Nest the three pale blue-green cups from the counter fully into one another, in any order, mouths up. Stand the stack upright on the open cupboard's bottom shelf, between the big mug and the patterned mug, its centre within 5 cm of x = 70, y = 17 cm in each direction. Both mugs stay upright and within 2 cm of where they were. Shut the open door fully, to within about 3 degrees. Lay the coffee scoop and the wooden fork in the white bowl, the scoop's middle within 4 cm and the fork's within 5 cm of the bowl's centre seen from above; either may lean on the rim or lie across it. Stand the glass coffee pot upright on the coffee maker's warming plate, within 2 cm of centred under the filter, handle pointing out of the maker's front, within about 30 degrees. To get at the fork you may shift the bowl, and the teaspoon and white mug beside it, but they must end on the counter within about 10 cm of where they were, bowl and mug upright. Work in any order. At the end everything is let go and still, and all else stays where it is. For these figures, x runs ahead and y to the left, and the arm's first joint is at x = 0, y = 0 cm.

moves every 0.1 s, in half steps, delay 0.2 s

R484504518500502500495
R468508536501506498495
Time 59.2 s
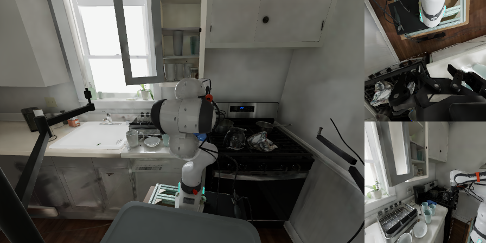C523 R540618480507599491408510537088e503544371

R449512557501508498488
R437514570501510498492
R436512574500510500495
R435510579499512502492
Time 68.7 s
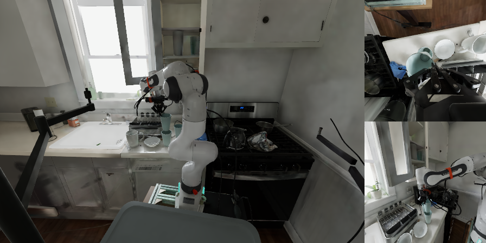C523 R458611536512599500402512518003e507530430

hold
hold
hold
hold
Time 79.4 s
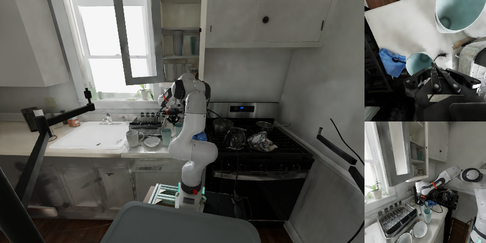C523 R484645567512599499402512518003e514540459

R492334484495498504496
R491338483494496505496
R473362459492486504496
R456382436491474506496
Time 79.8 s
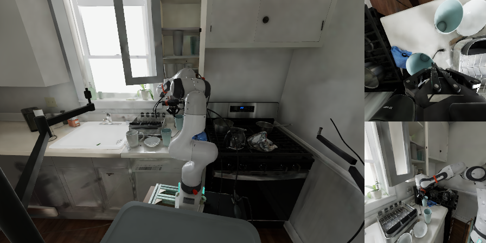C523 R485623568514599501403514520003e513537454

R440426417491466506496
R434458405492462504496
R441482400492464504496
R444498395493464502496
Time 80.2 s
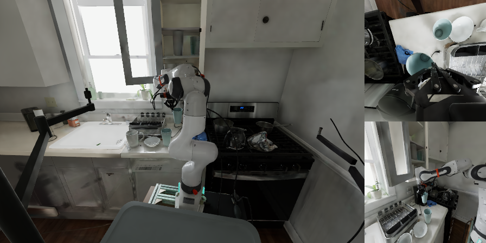C523 R480607562514599502401513510003e511535447

R449502396493462502496
R449502401496462502496
R453500406498464503496
R457498417499468504496
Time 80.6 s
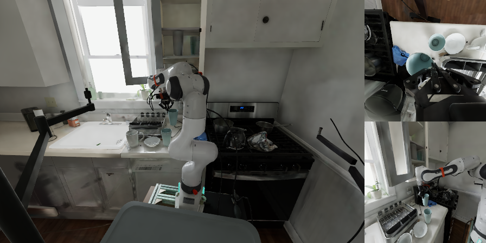C523 R471607550514599502401514493003e509532438

R464498428499472504496
R472496438499476504496
R476496446499480504496
R482496461499486504496
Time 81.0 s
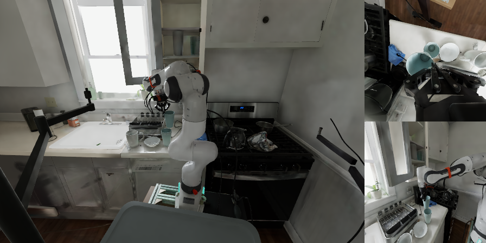C523 R464608540513599504403514479003e508530430

R483496467498488503496
R483494469498488503496
R480494470498488503496
R479494469499488504496
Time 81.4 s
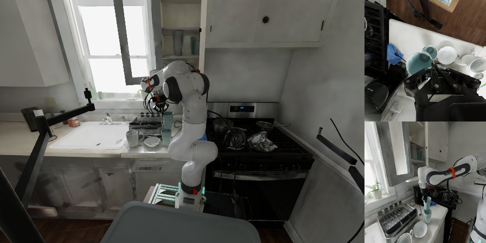C523 R463609536514599505405514474003e507529425

R479492469499488504496
R480492467499486504496
R483492472498488503496
R487492478496492505496
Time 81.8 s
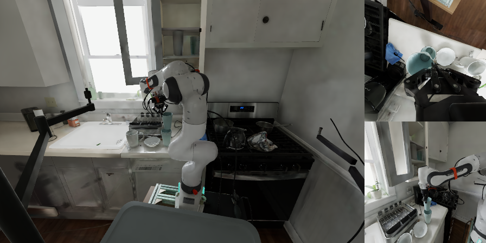C523 R461609534514599505405514471003e507529424

R489492482496494505496
R489492484498494506496
R491492486498494506496
R491490486499494504496
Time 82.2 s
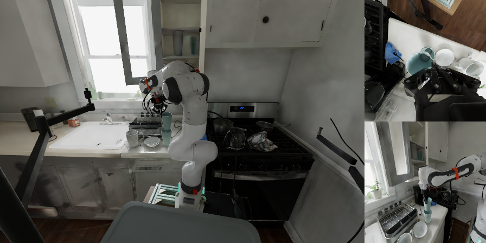C523 R460609532514599505406515469003e507529422

R496490489
R499492492
R501496496
hold
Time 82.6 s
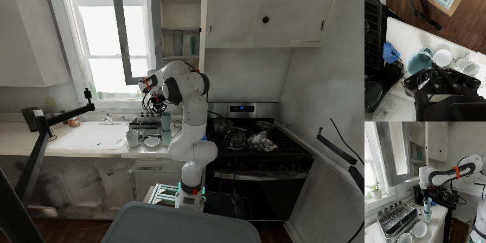C523 R459608531511599505407512467003e507529421

hold
hold
hold
hold
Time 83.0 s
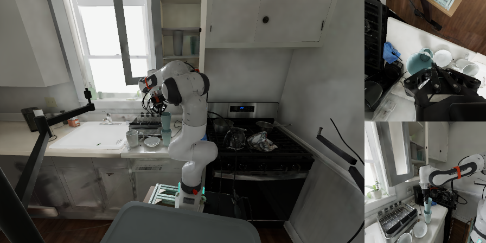C523 R459608530511599506407513466003e506529420

hold
R498520503
R496540505
R496560505
R497574508
R497586508
R497592508
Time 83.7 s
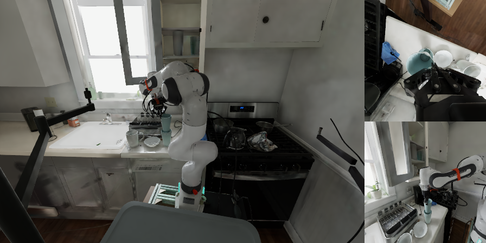C523 R459613530511599505407512466003e506529421

R500576507
R500568507
R501560508
R501554508
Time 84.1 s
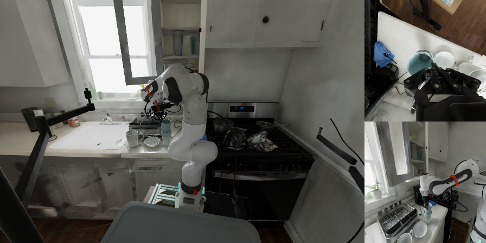C523 R459625530510599504407510465003e506529424

R501548508
R501540508
R501534508
R501528508
